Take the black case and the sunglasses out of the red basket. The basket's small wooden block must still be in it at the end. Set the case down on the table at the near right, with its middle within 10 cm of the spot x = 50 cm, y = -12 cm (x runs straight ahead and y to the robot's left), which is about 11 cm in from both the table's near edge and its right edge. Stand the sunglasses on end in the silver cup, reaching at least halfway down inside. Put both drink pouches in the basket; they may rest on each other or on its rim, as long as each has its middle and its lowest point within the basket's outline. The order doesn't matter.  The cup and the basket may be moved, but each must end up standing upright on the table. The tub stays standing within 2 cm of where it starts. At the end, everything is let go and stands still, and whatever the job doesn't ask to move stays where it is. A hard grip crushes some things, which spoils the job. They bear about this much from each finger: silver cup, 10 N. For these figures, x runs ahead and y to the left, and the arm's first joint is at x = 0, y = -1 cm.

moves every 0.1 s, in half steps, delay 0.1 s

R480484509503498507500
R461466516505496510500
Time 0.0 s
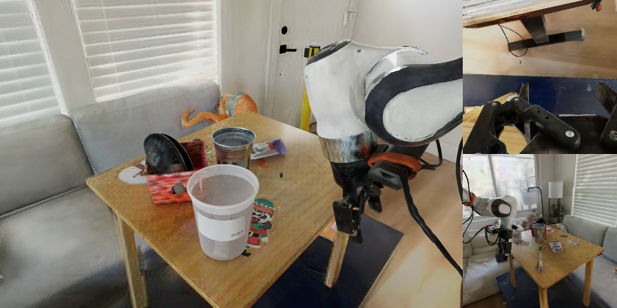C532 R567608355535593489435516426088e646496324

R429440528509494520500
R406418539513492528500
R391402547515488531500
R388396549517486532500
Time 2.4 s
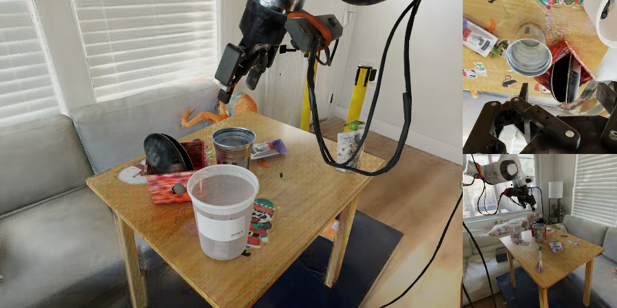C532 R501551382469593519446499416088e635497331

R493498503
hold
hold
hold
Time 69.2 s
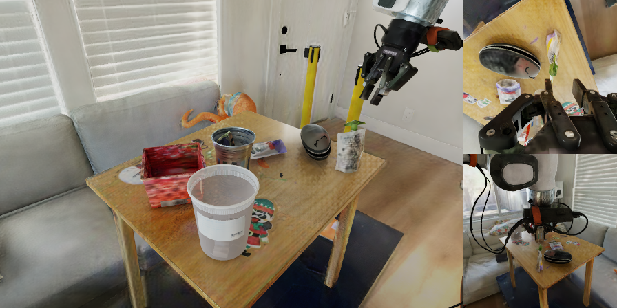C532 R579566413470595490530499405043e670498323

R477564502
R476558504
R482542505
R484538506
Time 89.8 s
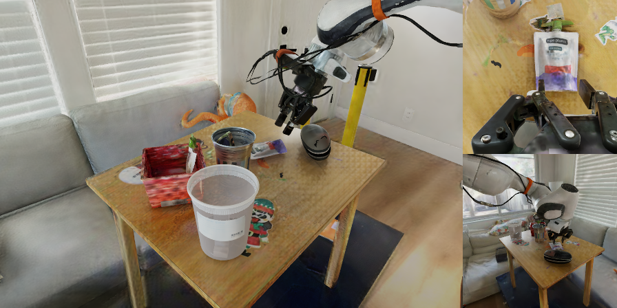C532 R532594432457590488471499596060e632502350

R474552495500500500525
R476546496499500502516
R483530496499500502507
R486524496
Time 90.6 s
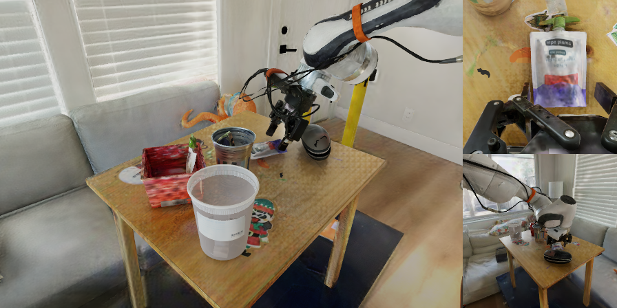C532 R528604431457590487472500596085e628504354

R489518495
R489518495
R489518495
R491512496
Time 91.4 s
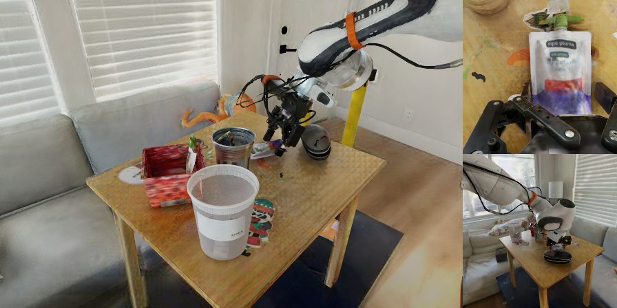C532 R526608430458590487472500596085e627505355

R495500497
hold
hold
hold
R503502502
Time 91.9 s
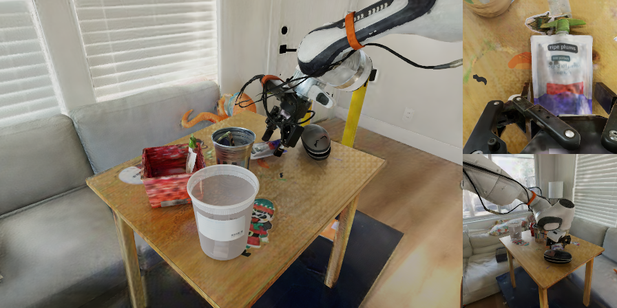C532 R525608430457589487471500596085e627505355

R503502502
hold
hold
hold
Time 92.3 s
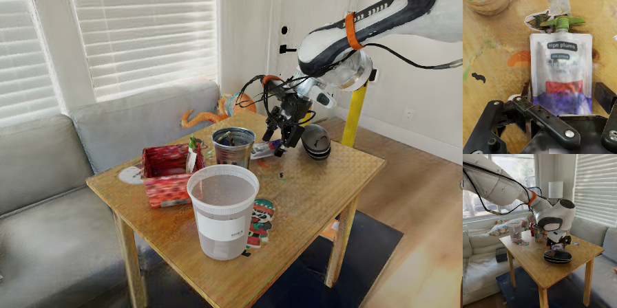C532 R526608430457589487471500596085e627505355

hold
R500500500500500500460
R500500500500500500460
R500500500500500500460
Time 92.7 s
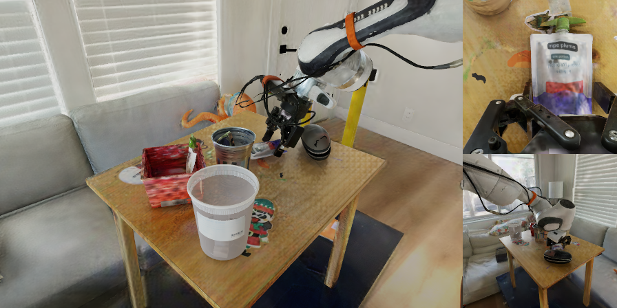C532 R526608430457589487471500596072e627505355

R500500500500500500460
R501502498500500500460
R501502498500500500460
R501502498500500500460
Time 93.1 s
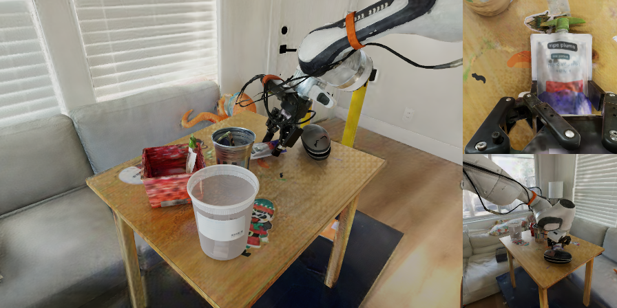C532 R526608430457589487471500596067e627505355

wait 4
R501480498
R501460498
R501438498501498498490
R501416498503494499490
R501386498507486500490
R504364498509480501490
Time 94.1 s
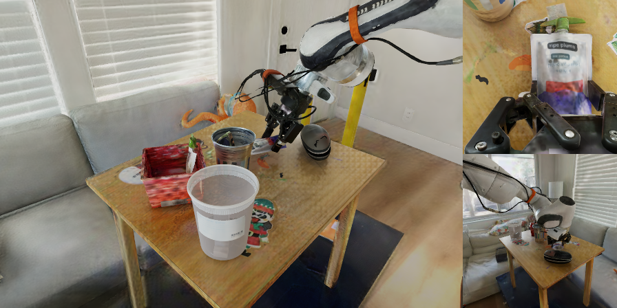C532 R525601430456589488469498595067e629504353

R506344499513472501490
R507334500518468502490
R509328501519464503490
R509330501519462503490
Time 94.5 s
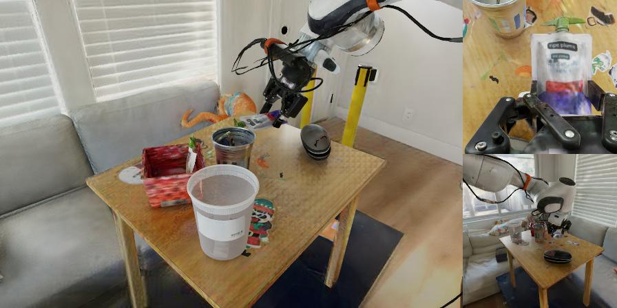C532 R523579430454588488456489589067e632502349

R500340496522458502490
R493350493525456502490
R480374487527454503490
R470392480527454503490
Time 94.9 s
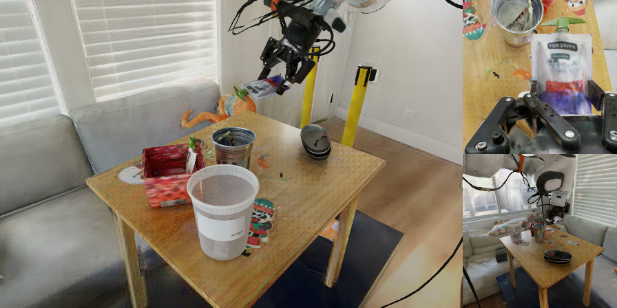C532 R521557428452587489438476575067e634500346

R461414475528454504490
R456426472529454502490
R452440471529454502490
R447450471529454502490
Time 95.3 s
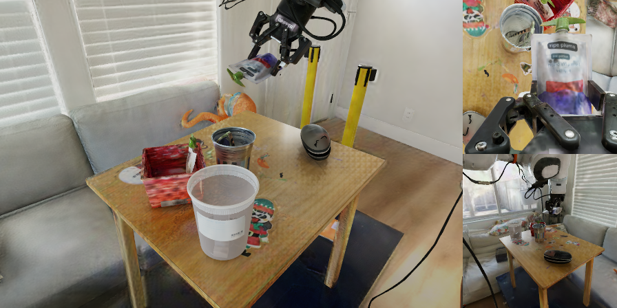C532 R514547423451586490424463554067e633501345

R445460471529456502490
R442466472529456502490
R438470474531456503490
R434474477532456506490
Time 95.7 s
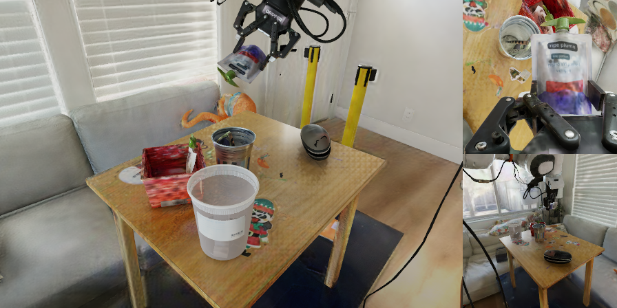C532 R506543415450586490416455529067e630501345

R433478478533456507490
R433482478533458507490
R431484477533458507490
R431484474533458507490
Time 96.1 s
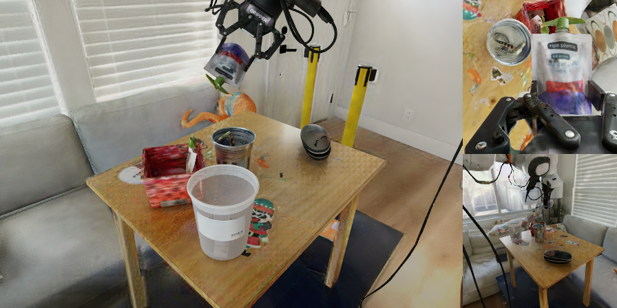C532 R496542409448585491415448502067e627502346

R431486474532456509490
R429486473532456509490
R430488476534458510490
R428488475535458508490
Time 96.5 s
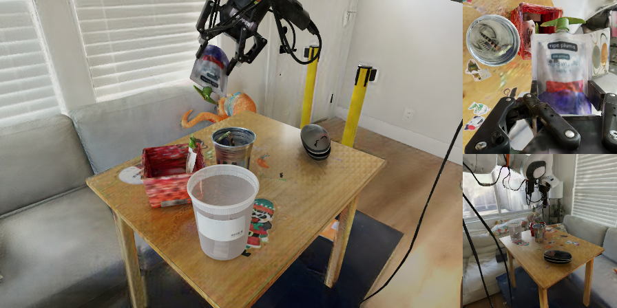C532 R486543403446583491420445474067e624504346

R428488475535458508490
R428488475534456510490
R429488478534456510490
R430490479534456510490
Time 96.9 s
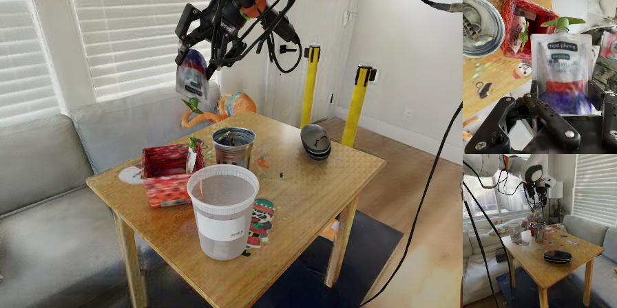C532 R477544396443582491432447449067e620506348

R432492480534458510490
R432494480534458510490
R434496481534458510490
R436498480536458511490
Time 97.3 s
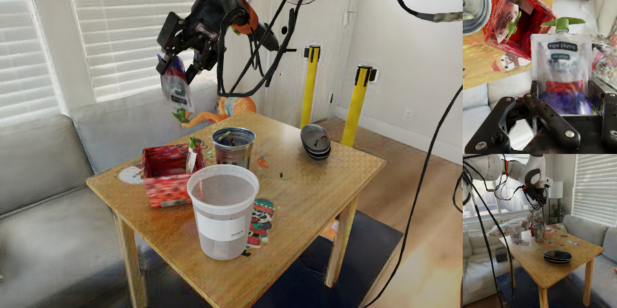C532 R468546391442581490449454428067e615508349

R439500484536458511490
R443502485535458513490
R447506487535458513490
R450508489535458513490
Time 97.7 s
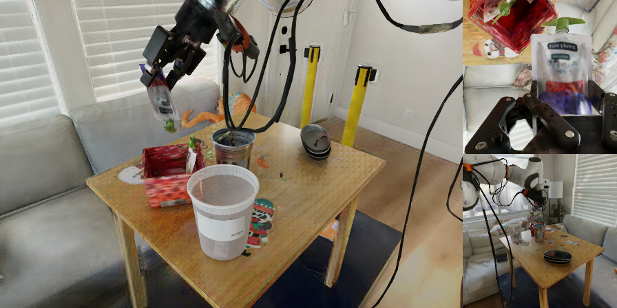C532 R461549387439578489470464412067e612511350

R455512492537458512490
R458514495536458514490
R466518497536458514490
R476522501535460513490
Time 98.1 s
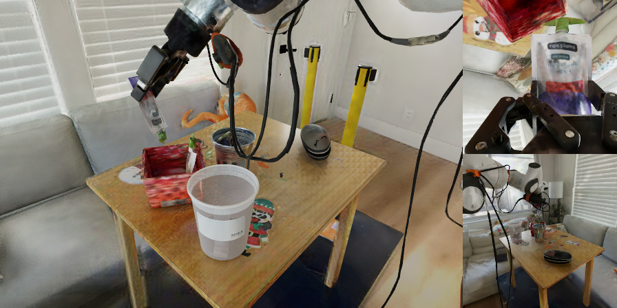C532 R455553384437576487492477403067e609513352

R485514505527470510490
R492512509523476508490
R497508508521480509490
R500506507519482507490
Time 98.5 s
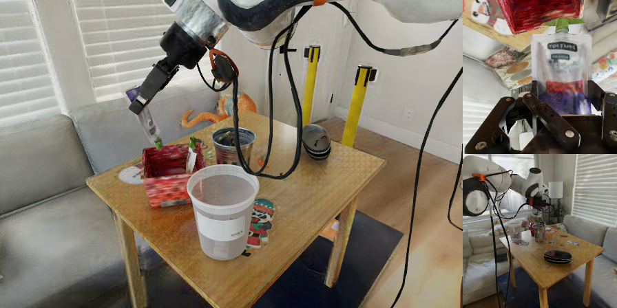C532 R453558384435575486508488401067e608514354

R501508506517484506490
R501500506513488506490
R501500506513488506490
R501500506513488506490
